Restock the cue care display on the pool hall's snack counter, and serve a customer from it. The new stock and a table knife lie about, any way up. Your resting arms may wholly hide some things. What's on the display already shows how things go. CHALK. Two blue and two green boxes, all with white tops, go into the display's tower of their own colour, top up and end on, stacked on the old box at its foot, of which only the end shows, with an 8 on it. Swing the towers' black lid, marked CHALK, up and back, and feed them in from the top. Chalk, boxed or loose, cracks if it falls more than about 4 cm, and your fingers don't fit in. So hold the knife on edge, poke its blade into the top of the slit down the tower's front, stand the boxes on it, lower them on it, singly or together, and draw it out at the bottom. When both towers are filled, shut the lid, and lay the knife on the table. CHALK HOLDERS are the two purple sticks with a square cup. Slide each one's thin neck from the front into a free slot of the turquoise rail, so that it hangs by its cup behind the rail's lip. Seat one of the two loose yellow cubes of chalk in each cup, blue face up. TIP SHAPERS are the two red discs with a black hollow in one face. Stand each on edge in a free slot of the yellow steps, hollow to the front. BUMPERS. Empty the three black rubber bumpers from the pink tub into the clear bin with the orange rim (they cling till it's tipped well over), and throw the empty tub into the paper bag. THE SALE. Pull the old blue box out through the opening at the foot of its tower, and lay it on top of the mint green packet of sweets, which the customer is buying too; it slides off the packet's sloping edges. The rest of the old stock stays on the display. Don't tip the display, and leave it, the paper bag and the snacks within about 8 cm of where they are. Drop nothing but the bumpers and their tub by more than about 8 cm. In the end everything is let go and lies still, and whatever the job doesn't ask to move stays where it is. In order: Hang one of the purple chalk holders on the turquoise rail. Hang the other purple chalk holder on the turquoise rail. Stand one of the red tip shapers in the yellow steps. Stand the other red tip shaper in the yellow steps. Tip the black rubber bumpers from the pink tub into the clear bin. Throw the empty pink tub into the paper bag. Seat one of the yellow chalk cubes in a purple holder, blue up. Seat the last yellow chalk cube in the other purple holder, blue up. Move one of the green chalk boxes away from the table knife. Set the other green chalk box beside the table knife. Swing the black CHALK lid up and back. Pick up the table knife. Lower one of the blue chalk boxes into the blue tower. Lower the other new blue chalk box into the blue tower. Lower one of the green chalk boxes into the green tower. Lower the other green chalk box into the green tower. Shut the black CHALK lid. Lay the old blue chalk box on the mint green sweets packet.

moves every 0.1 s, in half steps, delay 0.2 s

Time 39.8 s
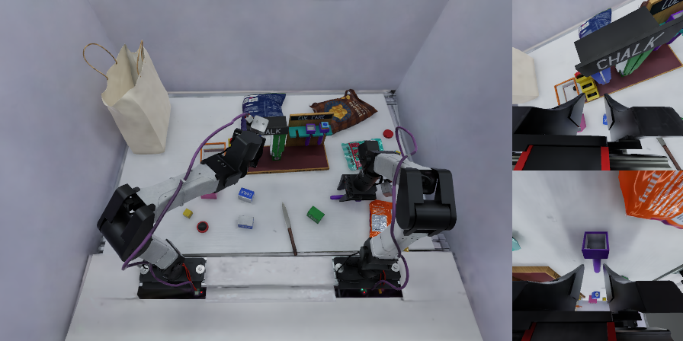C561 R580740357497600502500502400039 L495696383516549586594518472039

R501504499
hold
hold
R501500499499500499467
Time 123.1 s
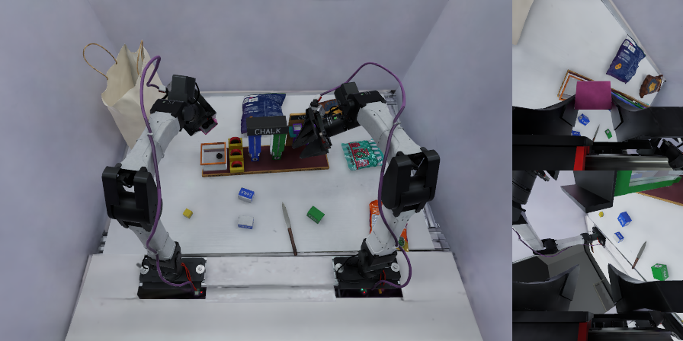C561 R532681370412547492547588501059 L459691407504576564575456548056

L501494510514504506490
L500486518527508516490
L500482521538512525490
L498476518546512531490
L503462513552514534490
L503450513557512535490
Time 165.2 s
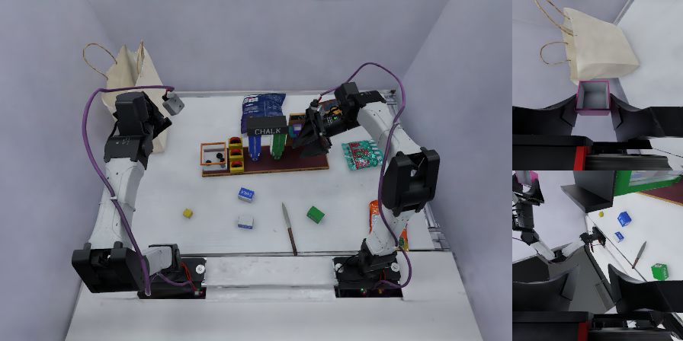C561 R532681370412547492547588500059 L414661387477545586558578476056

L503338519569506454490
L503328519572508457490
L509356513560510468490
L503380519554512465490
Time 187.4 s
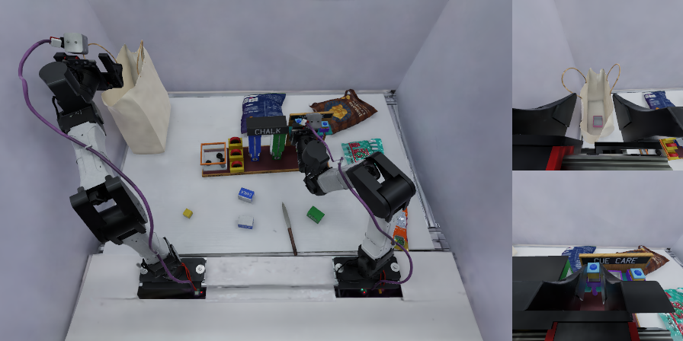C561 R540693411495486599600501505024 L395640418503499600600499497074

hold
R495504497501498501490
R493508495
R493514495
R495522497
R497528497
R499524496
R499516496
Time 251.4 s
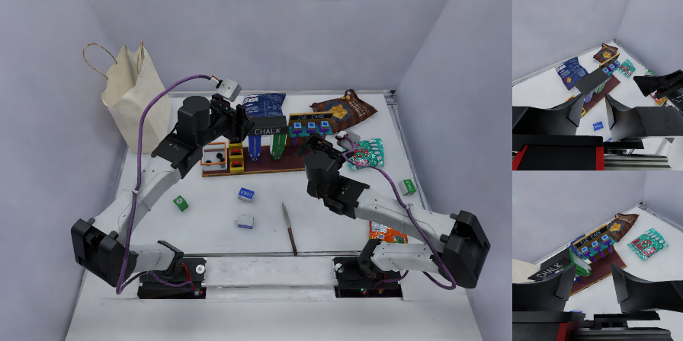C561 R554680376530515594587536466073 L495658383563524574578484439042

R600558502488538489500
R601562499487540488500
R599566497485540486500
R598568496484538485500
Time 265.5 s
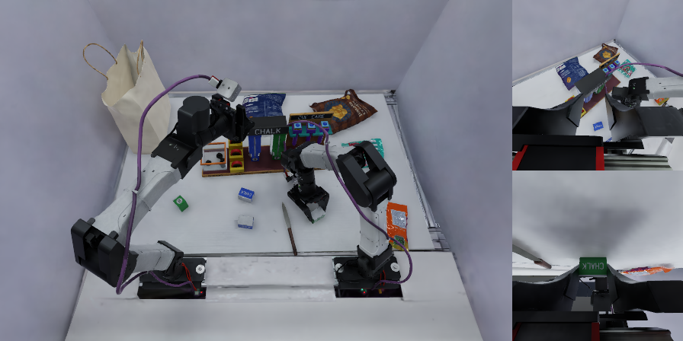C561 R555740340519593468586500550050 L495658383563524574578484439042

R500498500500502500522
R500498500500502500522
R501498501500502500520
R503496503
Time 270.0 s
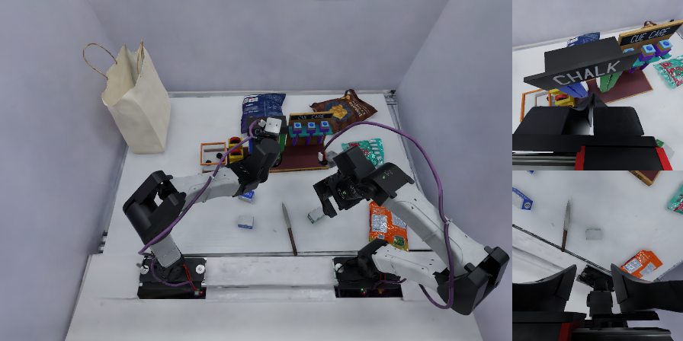C561 R561702334476591534587504550071 L512698388518534592598500481000

R487492528518498508500
R487490528516498509500
R489488526519498510500
R487488528516498509500
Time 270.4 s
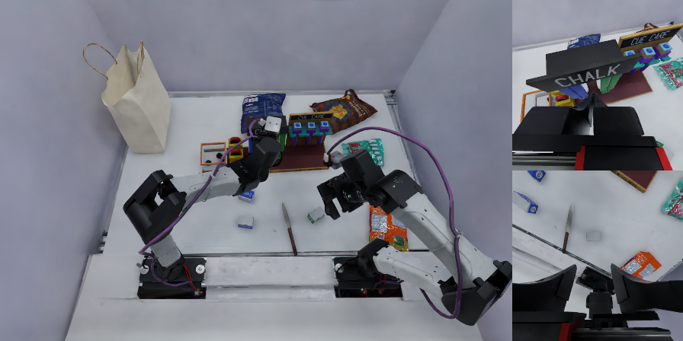C561 R561700334473588539587504550071 L512698388518533593598500481000

R486494529514496506500
R483498532510496505500
R483502532508496503500
R481502530508496503500
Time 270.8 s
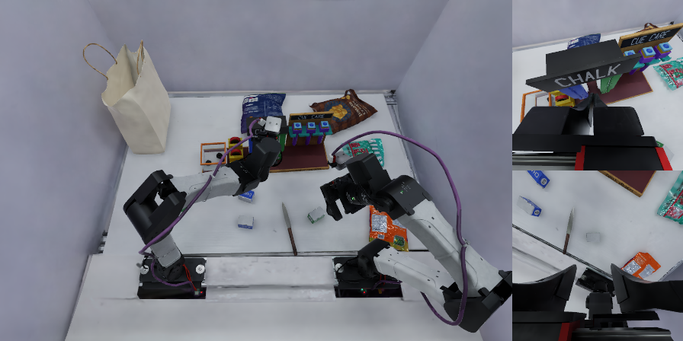C561 R562698334471586543587504550071 L512698388518533593598500481000

R481502530508496503500
R483500529508498503500
R486498523505498503500
R491496516505498503500
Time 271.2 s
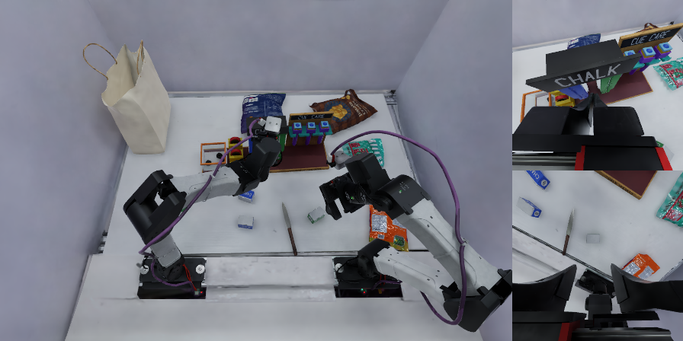C561 R561699335471585543586504551071 L512698388518533593598500481000

R494496508
R497496503
hold
R499500496
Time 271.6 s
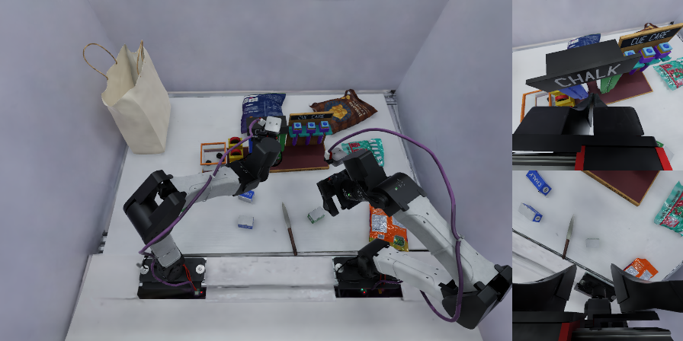C561 R560698338470584545586503551071 L512698388518533593598500481000

R499500496
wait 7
L495500515497500503500
L491498532494500505500
L493480528494500505500
L495466515495502507500
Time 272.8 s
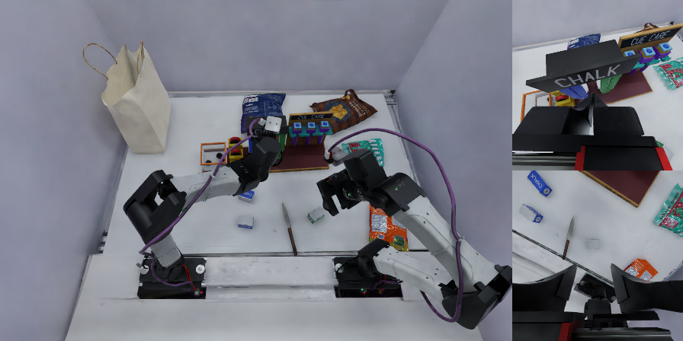C561 R560698338470584546586503551071 L512697389518534592598499481000

L499456499497506505500
L500448492497506505500
L497434503
L495418512
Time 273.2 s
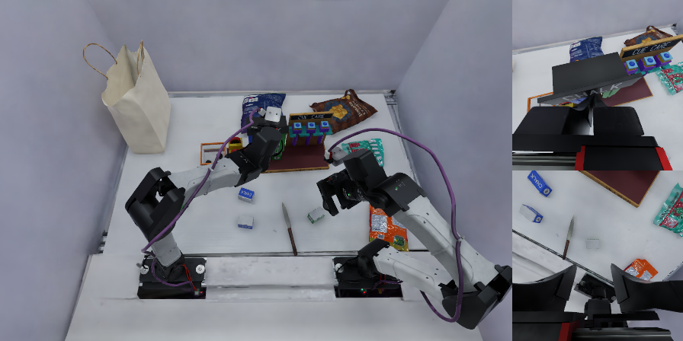C561 R560698338470584546586503551071 L512694392517537591598501482000

L494408524506504498500
L492406534509502495500
L489414542509502498500
L488430543506502500500
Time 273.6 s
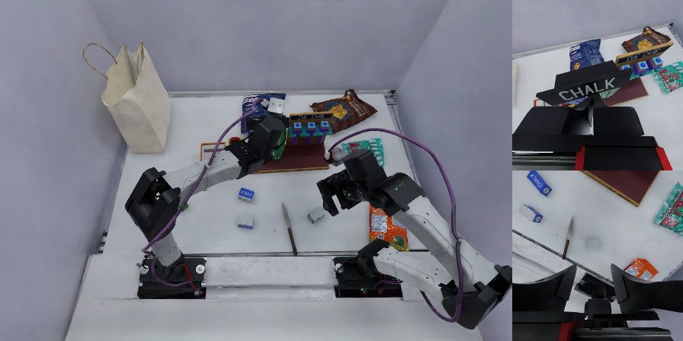C561 R560698338470584545586503551071 L513684395518537591598500480000

L490450549
L493472549501502504500
L495492539500504506500
L494502532498504507500
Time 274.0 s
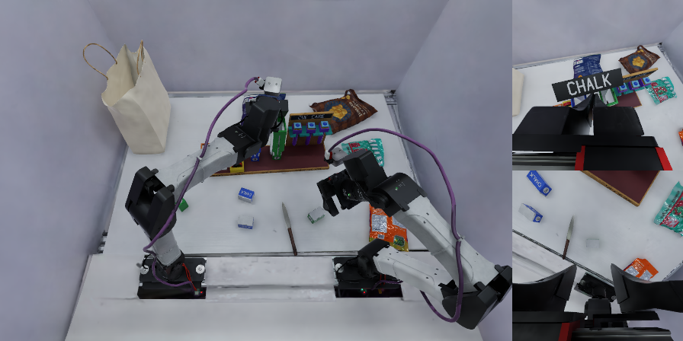C561 R560698338470584545586503551071 L512672402519533593598497481000

L496502528500504506500
L496500528500502506500
L494500527
L495500518500502506500
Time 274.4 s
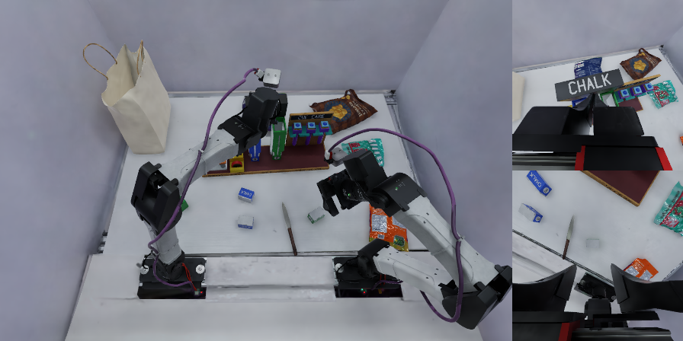C561 R560698338470584545586503551071 L511671407518533592598497481000

L495500518501502504500
L493500519
L493500522
L493502522
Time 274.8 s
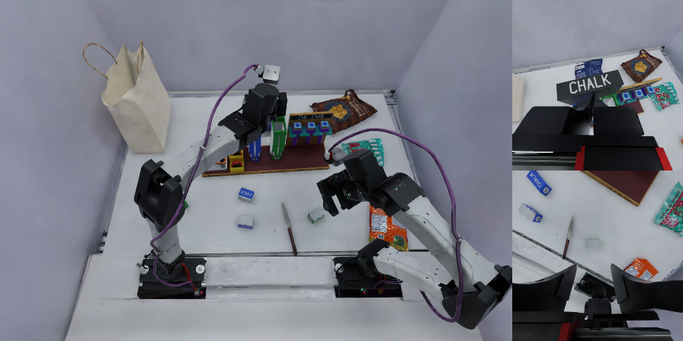C561 R560698338470584545586503551071 L511671409518534592598497482000

L495502515
L497500508
L497500505
L497498505
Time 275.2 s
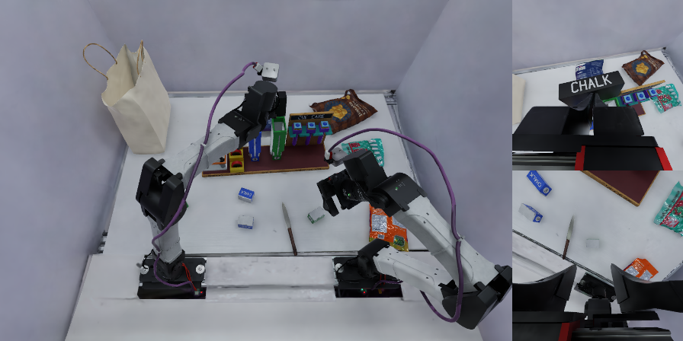C561 R560698338470584545586503551071 L510672411518534592598497482000

L497500505
L497500505
L498498504
hold
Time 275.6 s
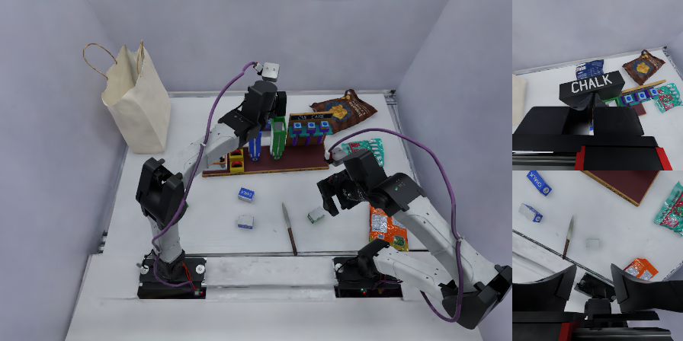C561 R560698338470584545586503551071 L510672412518534592598499481000

hold
hold
hold
hold
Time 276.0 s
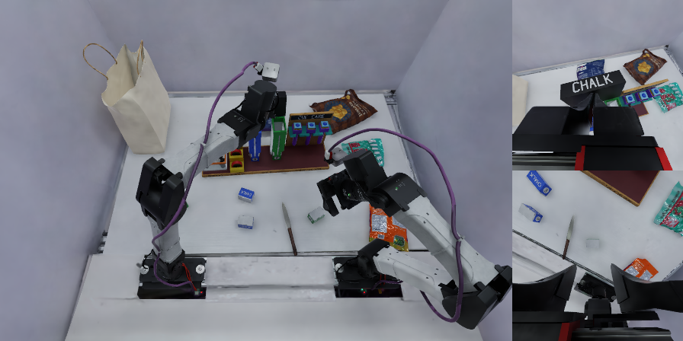C561 R560698338470584545586503551071 L510672412518534592598500481000

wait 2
R487510503500516500464 L502498487
R474522507499532499464 L504498475500498500500
R460536503497540497473 L504498462
R454548506499546496500 L503498449
R450552504503548495500 L501498441
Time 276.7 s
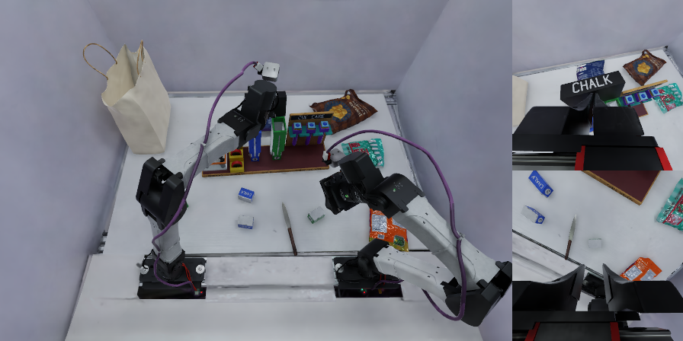C561 R556699336472585546588504546035 L510671412518533593598500481000

R448552501510546496500 L498492438499498499500
R444546497518546500500 L492486446
R444546497524544503500 L490488453
R441546494528542507500 L487496464
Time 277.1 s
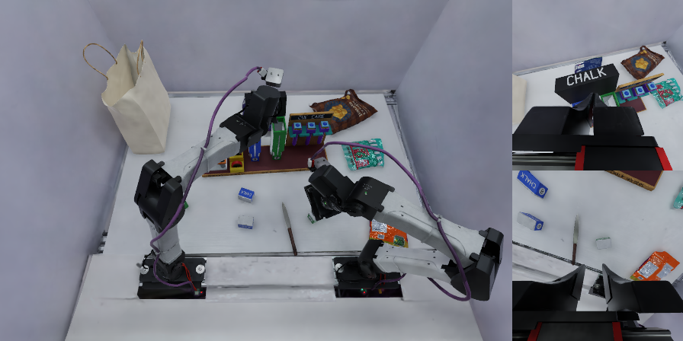C561 R547708332483587547594501534035 L512671407520534592598500479000

R440546492532540512500 L489500470
R441548488536532516500 L490502474
R447548488534526518500 L489502475
R460536498530522516500 L490502474
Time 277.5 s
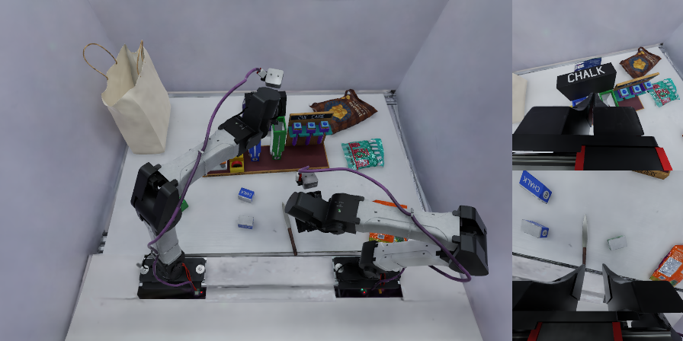C561 R537715327487582556597499523035 L512671405519533592598500479000

R471532504528518513500 L490502474
R478528506524514508500 L490500477
R489532502521508505500 L491500484
R494530502518506502500 L492502494
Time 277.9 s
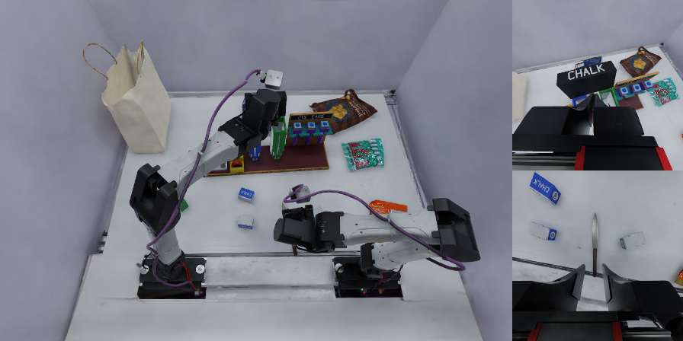C561 R532721323486576563598503519035 L512671403519533592598499480000

R498522507515504502500 L496508498
R502518511516506499500 L500512500
R508518515513506497500 L501510501
R513522515513504494500 L501508501
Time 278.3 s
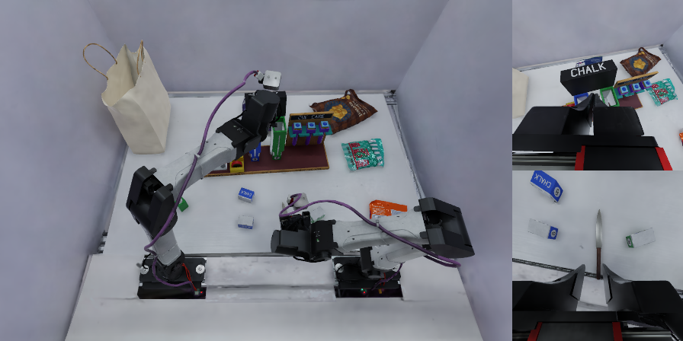C561 R529725322484573566598505518035 L511670402518533593598499482000

R516524515512504492500 L501504501
R516524515512504492500 L501504501
R515518514512504492500 L503504503
R513512515512502495500 L501504501
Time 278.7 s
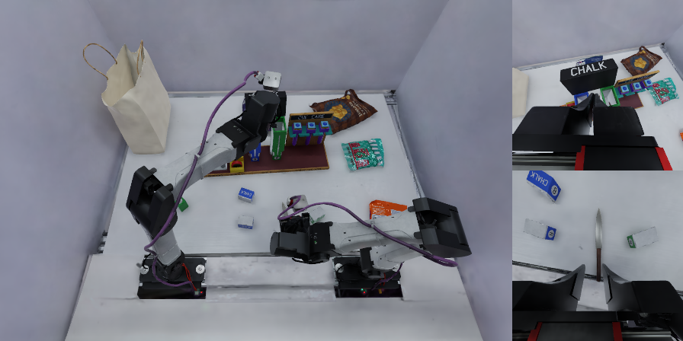C561 R530728322485573567598503518035 L510670402517534592598499482000

R513508515512502495500 L501504501
R513506515512502495500 L501504501
R512502513512502495500 L501504501
R512502513512502495500 L503502503
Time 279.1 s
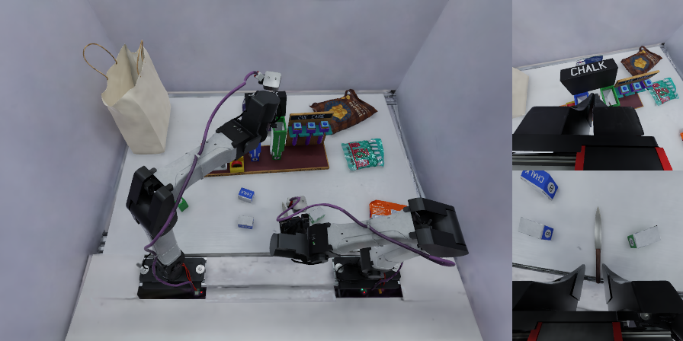C561 R530729322486573567598503517035 L510670402517534592598499482000

R512502511509502495500
R509502508506502495500
R505502503
R504502502
